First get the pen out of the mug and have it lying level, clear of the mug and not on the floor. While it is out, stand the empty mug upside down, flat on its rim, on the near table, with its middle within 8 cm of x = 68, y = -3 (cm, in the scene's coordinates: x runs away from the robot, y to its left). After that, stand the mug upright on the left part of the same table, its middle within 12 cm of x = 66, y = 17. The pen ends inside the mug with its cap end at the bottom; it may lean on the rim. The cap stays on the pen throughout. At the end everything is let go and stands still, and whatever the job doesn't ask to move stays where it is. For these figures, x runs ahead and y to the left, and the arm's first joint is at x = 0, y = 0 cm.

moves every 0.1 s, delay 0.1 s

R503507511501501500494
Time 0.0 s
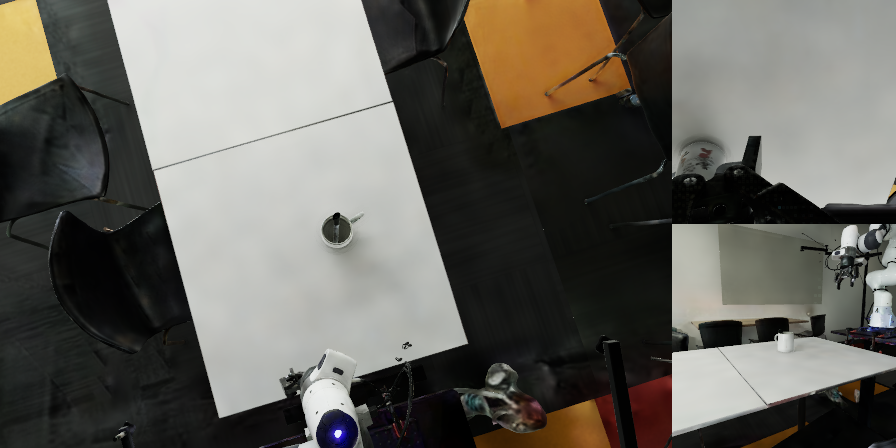C585 R483803198484598514406489468089e532697084

R505514522502502499494
R508522535502504499486
R510527543503504499491
R512528548503504498492
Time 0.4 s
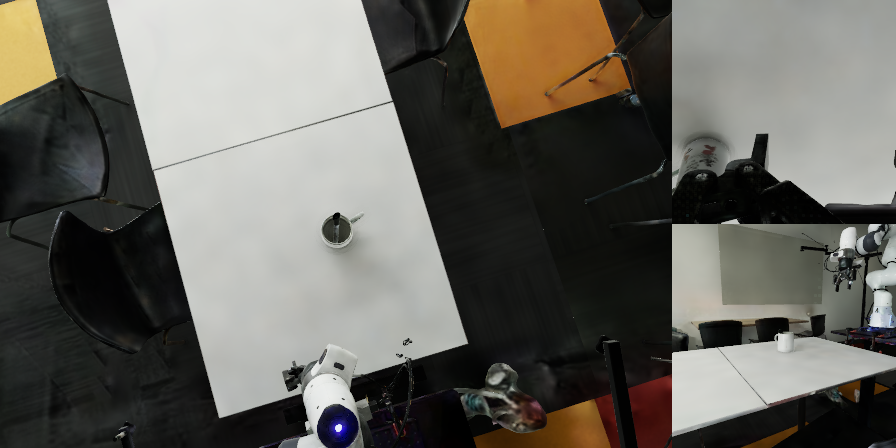C585 R484807203484597516405490470073e530697090

R512527550503504498490
R512526551503504498490
R512526551503504498490
R512526552503503498489
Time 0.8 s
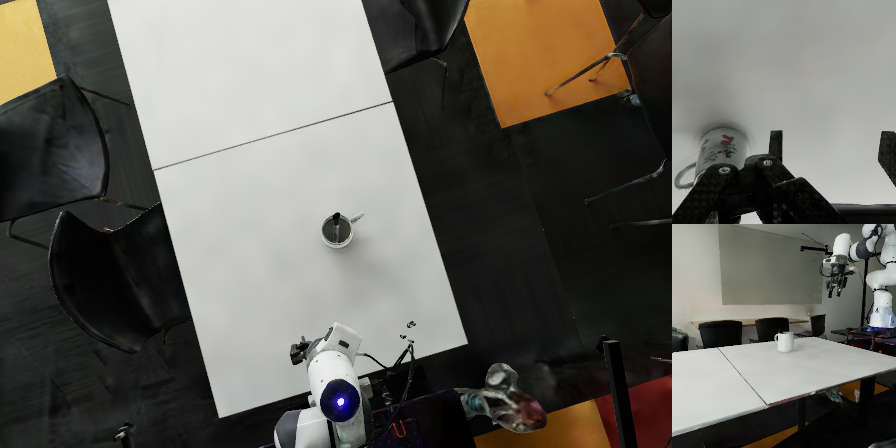C585 R487815215487597519404492475063e524696103

R511526552503503498490
R511526552503503498492
R511526552503504499490
R511526552503504499490
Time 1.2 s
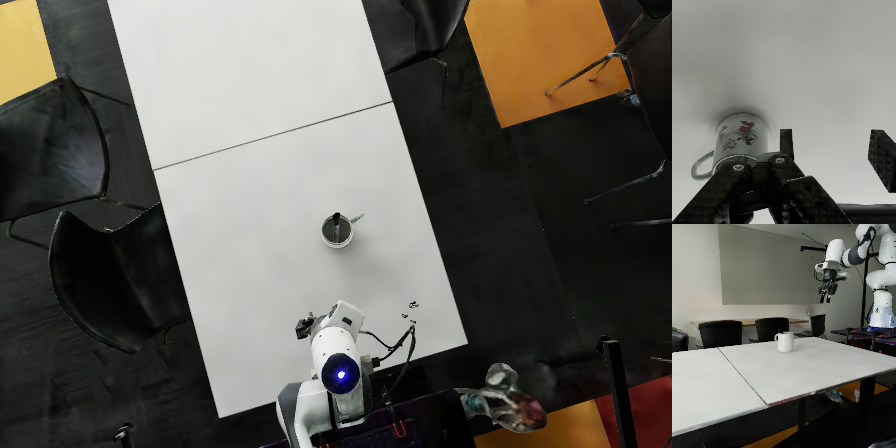C585 R490822228490597522402495479053e519698117

R511526552503504499490
R510527552504503499487
R510527552504503499490
R510528551504504499492
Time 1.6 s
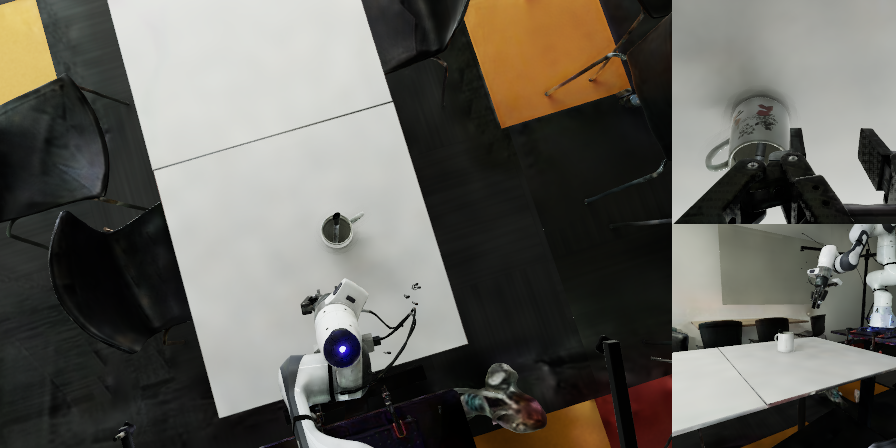C585 R493830240492596525402496483033e515702129

R511528551504504499500
R511528552504504499500
R510528552504504499500
R510529550504504499500
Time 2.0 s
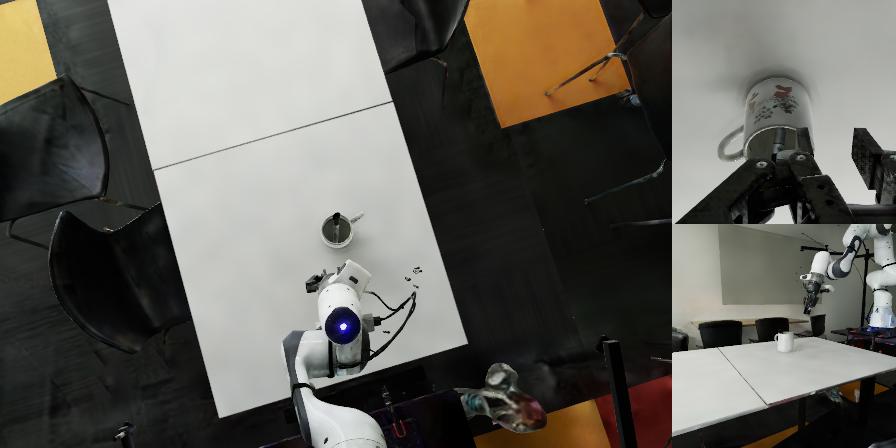C585 R496838252494596528401498487033e511709141

R508528546504503499500
R507526541504503500500
R506522536503503500500
R504514528503502500500
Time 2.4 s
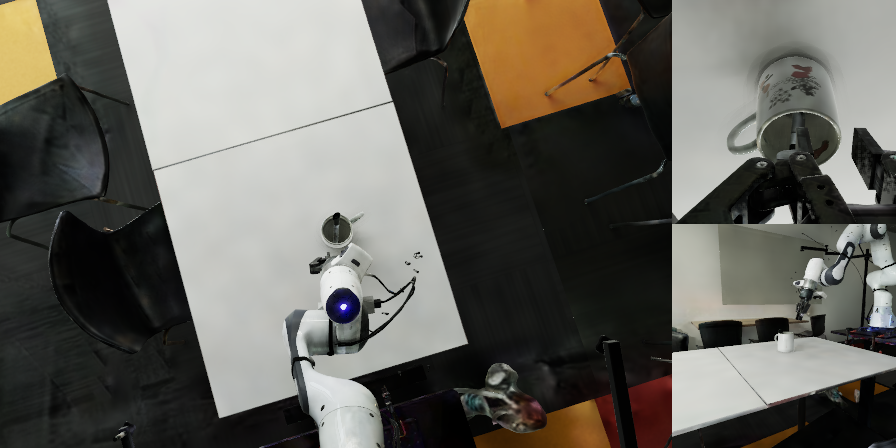C585 R498846262497595531401500490033e509716150

R503511524502502500500
R502509520502502501500
R502508518502503501500
R503508517502503501500
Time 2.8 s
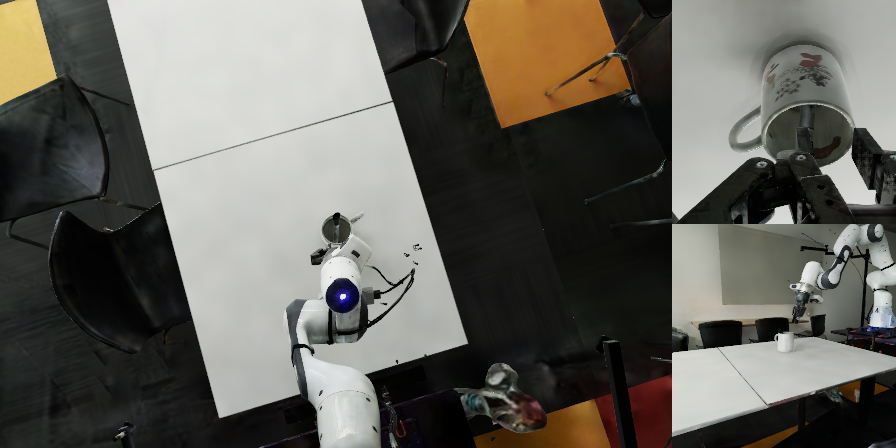C585 R499849266497595531400500491033e508720155

R503507516503503501500
R503507515503502501500
R503507514502502501500
R502506513502502501500
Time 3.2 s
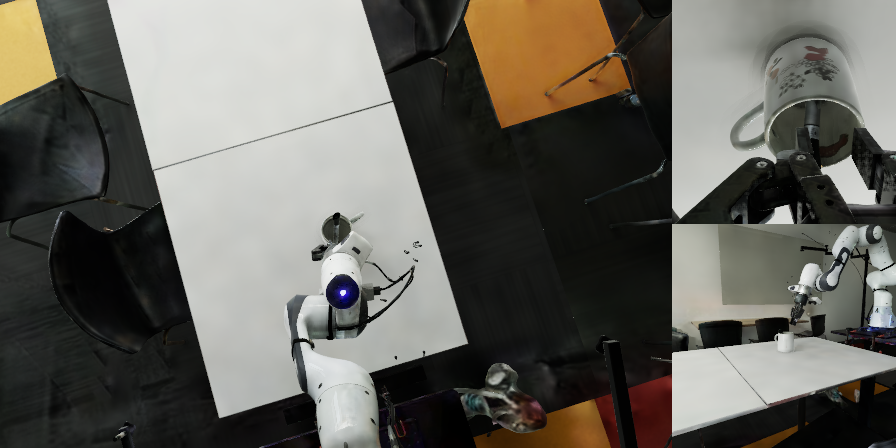C585 R499852269498595533400501491033e507722157

R501504511
R500502509
R500500508
R500499507
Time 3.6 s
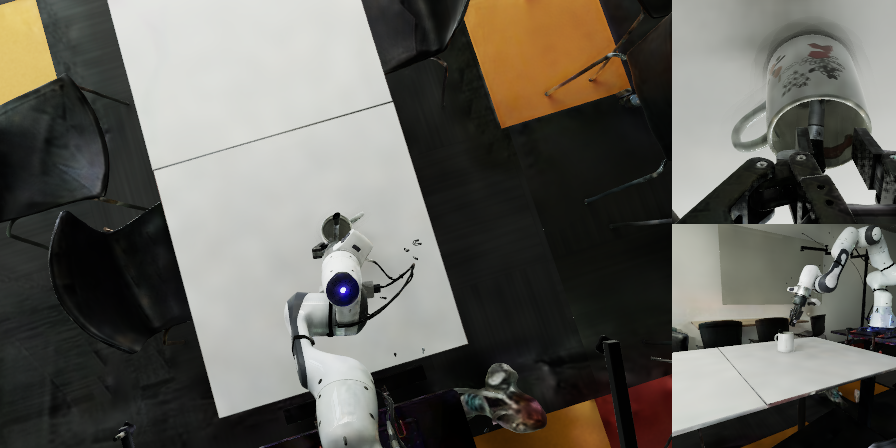C585 R499853270498594533400501492033e507724158

R500499507
R500499505
R500500503
hold
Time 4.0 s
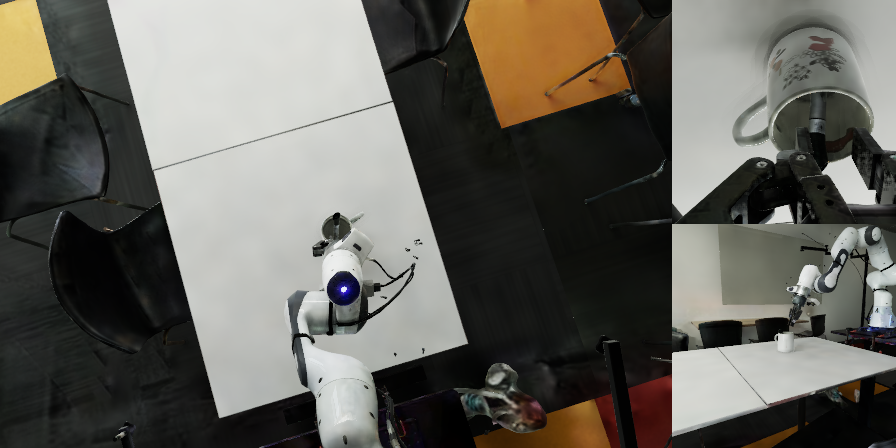C585 R500853272498594534400500493033e507724158

hold
hold
hold
hold
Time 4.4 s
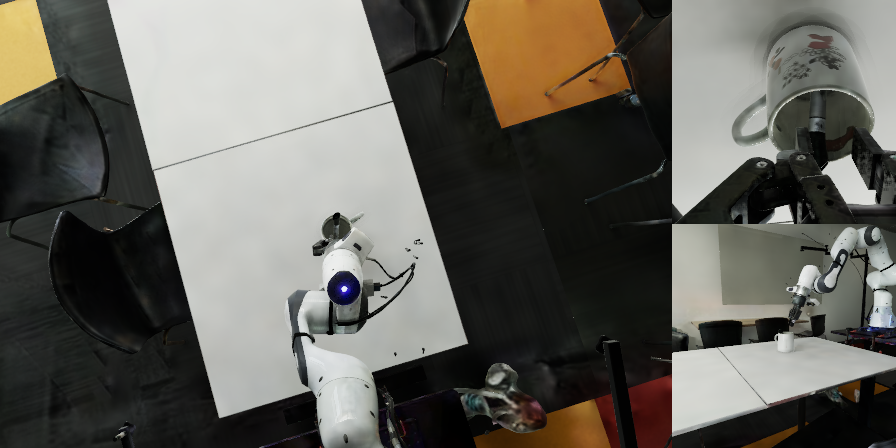C585 R499853272498594534400500493033e507724159

R499498503500503500500
R499497506500505500500
R498496508500506499500
R498499509499506499500
R498502508499506498500
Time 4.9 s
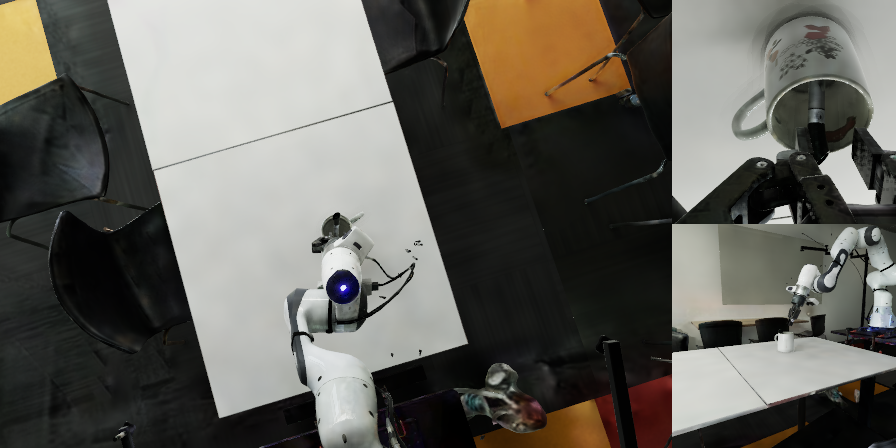C585 R499852274498593536400499498033e506725159

R499504507498506498500
R501505505497505498500
R501504503497503498500
R502502501497502498500
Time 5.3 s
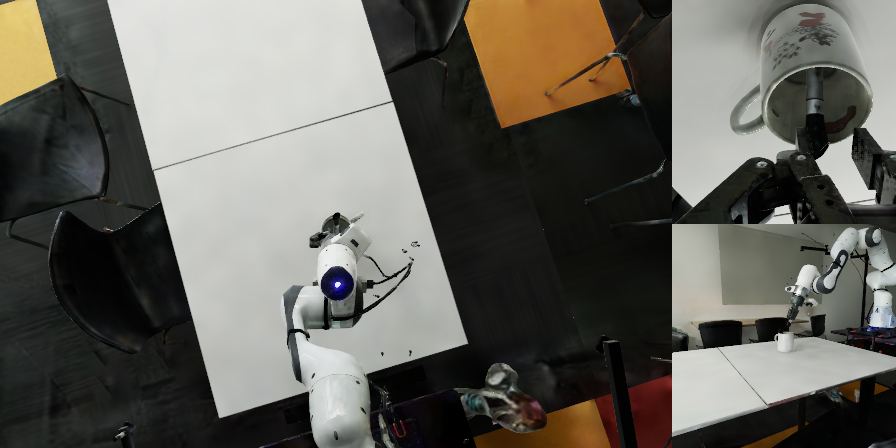C585 R498853277500593536400499503033e504727160

R502500499497501498500
R502500497497500499500
R502499496497500499500
R502500496497500499500
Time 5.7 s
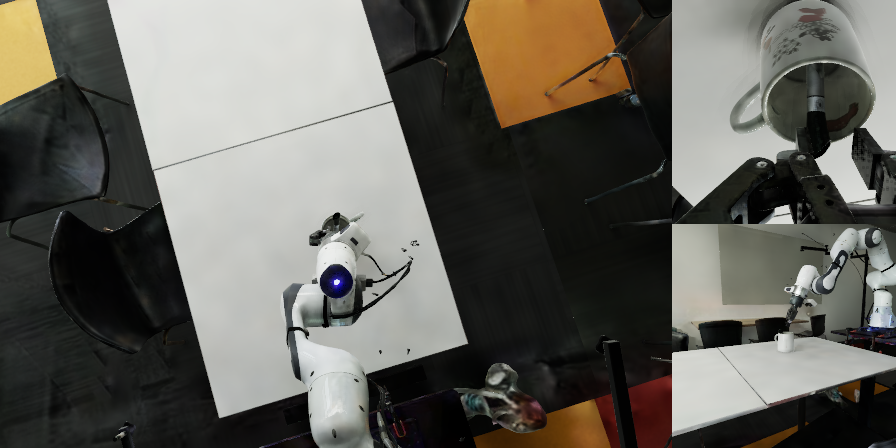C585 R498853277500593536400499504033e504728160

R502499497
R501499498
R500499498
hold
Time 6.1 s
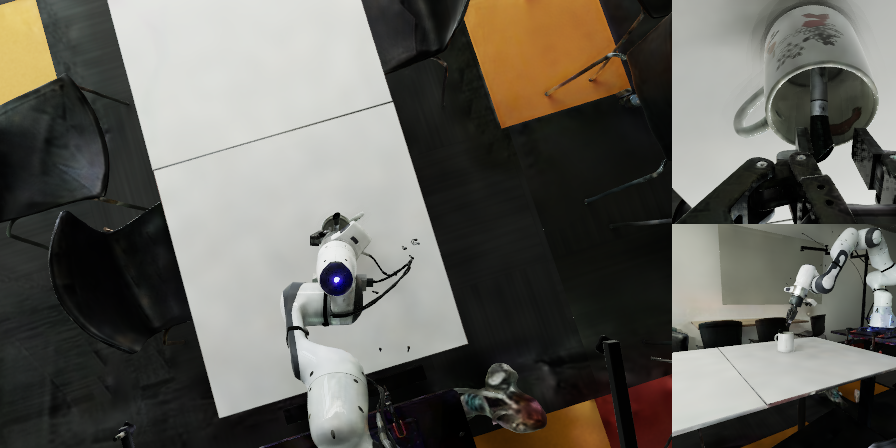C585 R498853277501594534400500504033e503728160

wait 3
R500507501
R499516503
R499525506
R499531509
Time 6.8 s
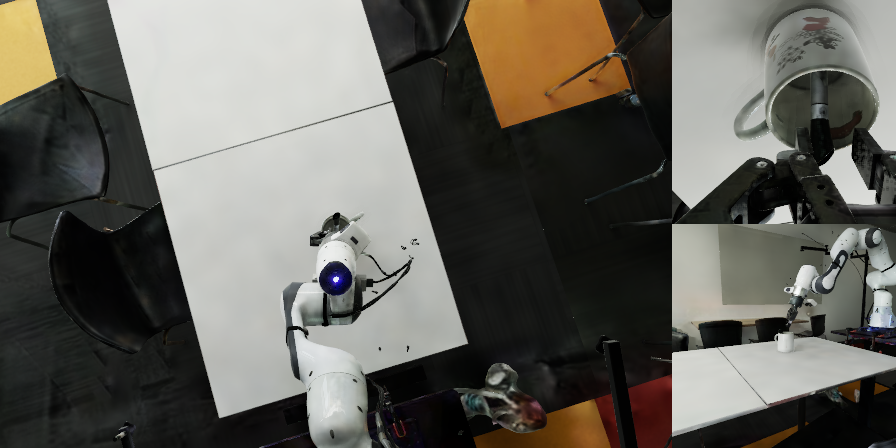C585 R499855276502594533400500504033e503729161

R498531513
R498523513
R498519514
R498516514503500501500
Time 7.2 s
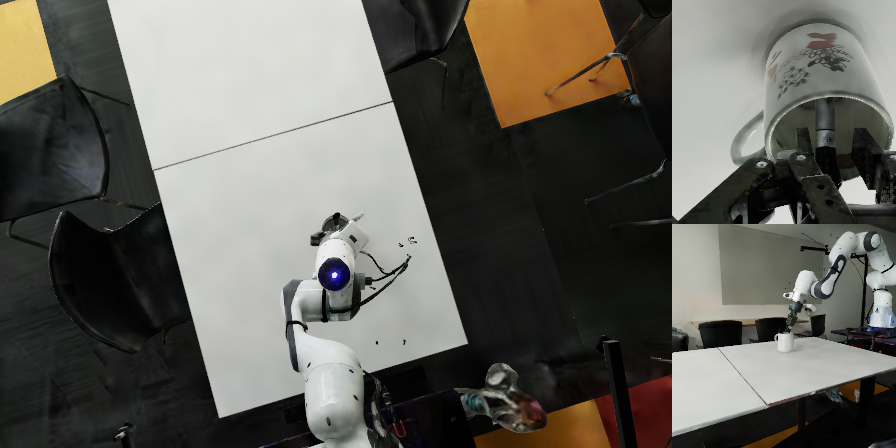C585 R499862277503595531400501504033e502733164

R498514514504500501500
R498514514504500501500
R499512512504500502500
R499512512503500502500
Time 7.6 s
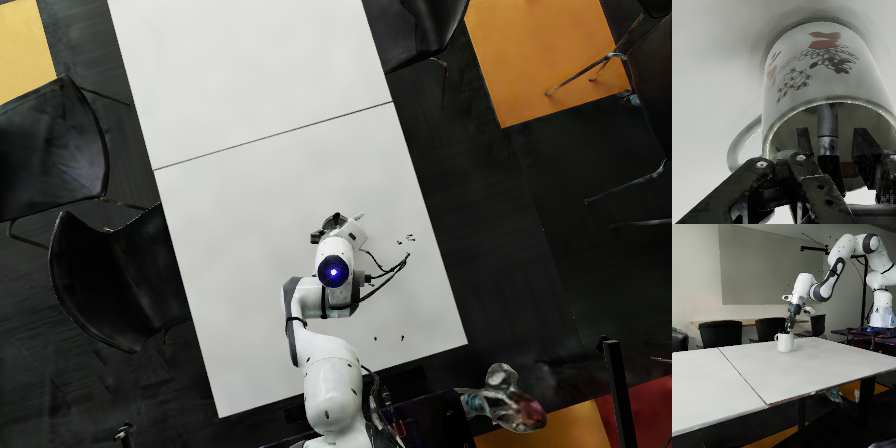C585 R499865278503595531400502504033e501736166

R499512512503500502500
R499511512503500502500
R498509510503500501500
R498508509503500501500
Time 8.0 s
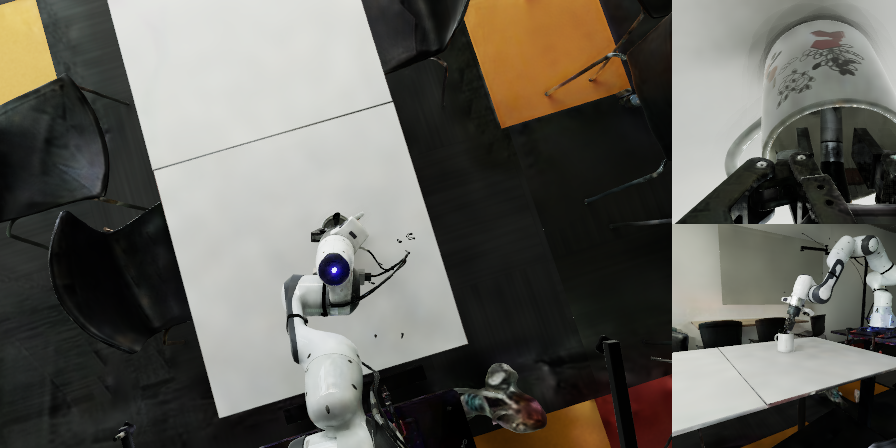C585 R499868279503595531400502504033e502738167

R498506508503500502500
R498504508503500502500
R498503507503500502468
R498503507503500501468
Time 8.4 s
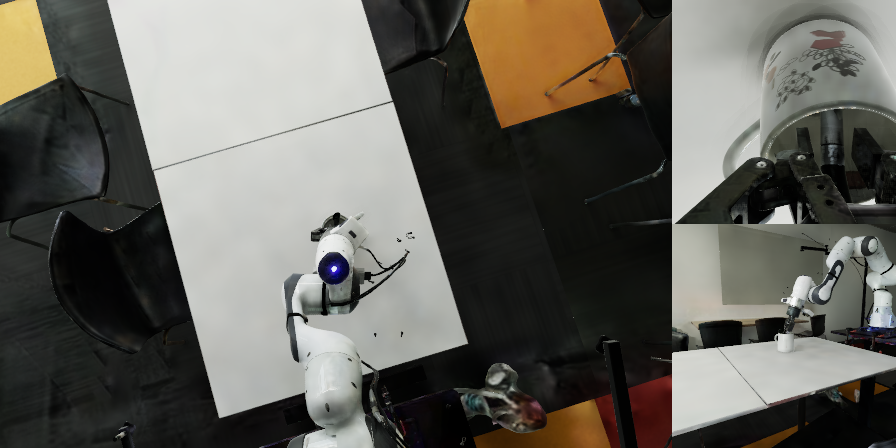C585 R499868280502595532400501504030e502739168

R499503506503500501471
R500503504502500501481
R500503502501500501486
R500503501500500500486
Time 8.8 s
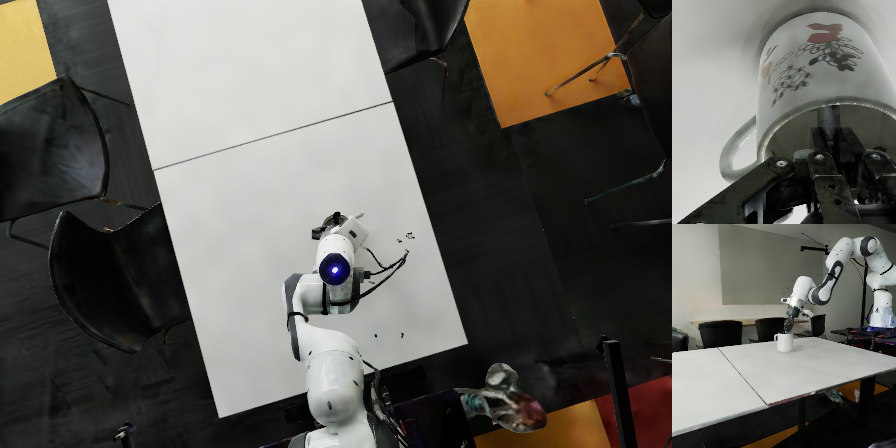C585 R498868281501594534400500505015e502740168

R500503501500499500486
R500503500
R500503499
R500503499
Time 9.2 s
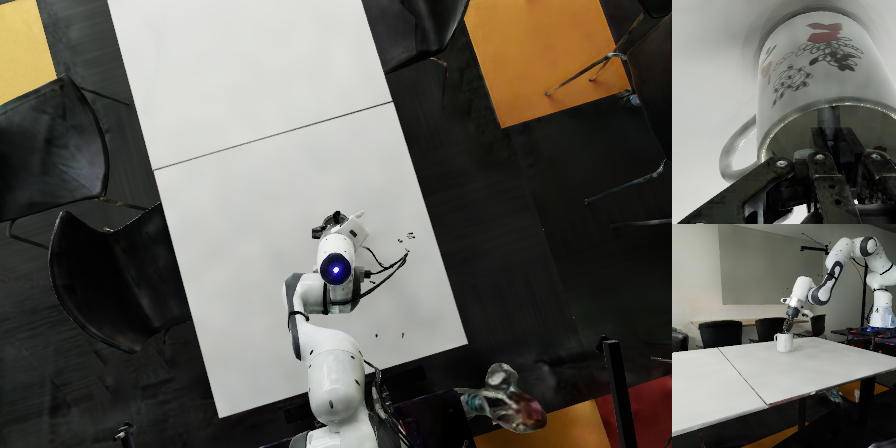C585 R498868282501594534400499505015e503740168

R500503499
R500503499
R500503499
R500503499
R501503499
R501503498
R501503498
R501503498
R501503498
R501495499
R501488500
R501471503
R501455505
R502434507
R503419505
R504411501496500498490
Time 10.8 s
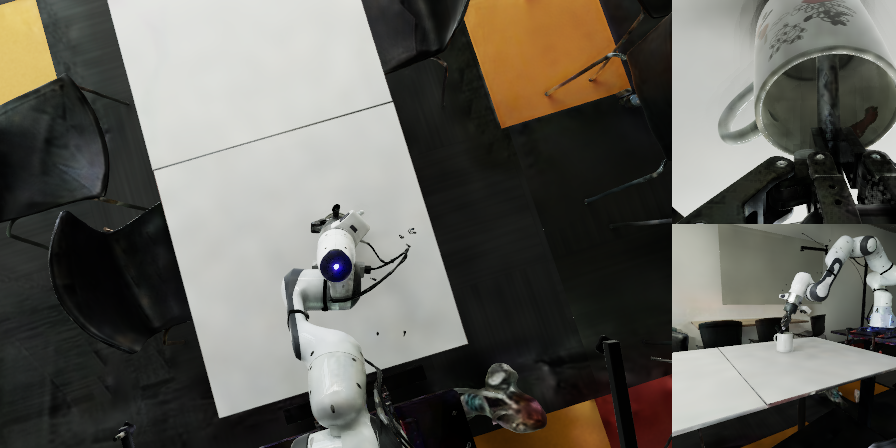C585 R498857287500593537400498505015e504736166

R505411496494500498490
R510431481489503500490
R515451468485506502490
R521479457481508503490
